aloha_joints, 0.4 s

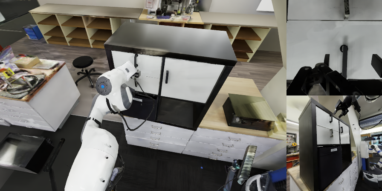R joints -11 -18 13 -115 -18 161 25, 652 52 669, 90 -10 -43, 11 99 0, 76. Camera 1 -118 1160, 68 10 -73, 15 -99 0
[-0.186, -0.317, 0.235, -2.012, -0.317, 2.814, 0.436, 0.86]

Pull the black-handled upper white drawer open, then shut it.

[-0.221, -0.161, 0.261, -1.855, -0.368, 2.812, 0.459, 0.48]
